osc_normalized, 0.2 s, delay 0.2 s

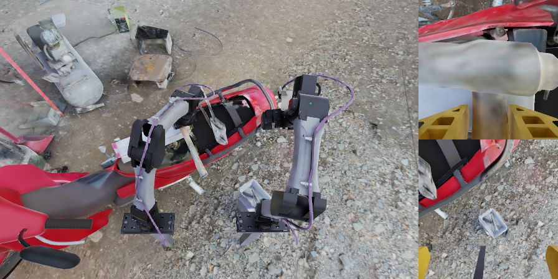R 275 -270 910, 47 1 -88, 3 -100 1, 93. L 416 116 711, 28 29 -92, 46 -88 -14, 28. Camera -190 -12 1544, 53 -1 -85, -1 -100 0

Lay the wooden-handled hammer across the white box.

[0.000, 0.000, 0.000, 0.000, 0.000, 0.000, -1.00, -0.001, 0.002, -0.008, 0.000, 0.000, 0.000, 1.00]
